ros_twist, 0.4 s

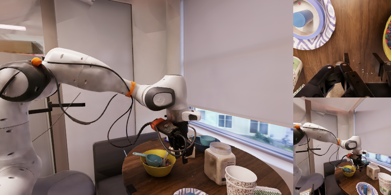R 571 -110 124, 9 -1 -100, -3 100 -1, 42. Camera 203 -564 437, 42 90 -10, 90 -43 -2

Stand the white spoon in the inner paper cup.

twist: {linear: {x: 0.041, y: 0.111, z: 0.011}, angular: {x: -0.02, y: 0.14, z: 0.30}}
gripper: {position: 0.042}
